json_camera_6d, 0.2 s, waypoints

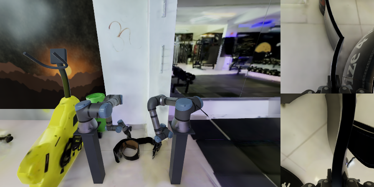R 188 683 1350, -29 95 13, 74 31 -60, 18. L -128 646 1519, 48 85 20, -5 25 -97, 9. Camera 1212, -2 -94 -34
{"right": {"position": [0.188, 0.683, 1.350], "rotation": [0.604, 0.081, 0.793, 0.742, 0.309, -0.596], "gripper": 0.018}, "left": {"position": [-0.128, 0.646, 1.519], "rotation": [0.876, -0.455, -0.159, -0.045, 0.252, -0.967], "gripper": 0.009}}

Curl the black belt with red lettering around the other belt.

{"right": {"position": [0.184, 0.681, 1.356], "rotation": [0.607, 0.086, 0.790, 0.735, 0.317, -0.600], "gripper": 0.000}, "left": {"position": [-0.128, 0.645, 1.519], "rotation": [0.875, -0.454, -0.164, -0.051, 0.252, -0.966], "gripper": 0.000}}
